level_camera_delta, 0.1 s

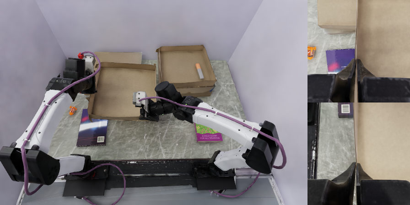R -43 648 313, -85 53 2, -1 -6 100, 2. L -273 632 456, 0 73 69, 100 0 -1, 2. Camera 858, 2 86 52, 100 -2 0

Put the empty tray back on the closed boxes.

R469489537503498504498 L475498539502504501498
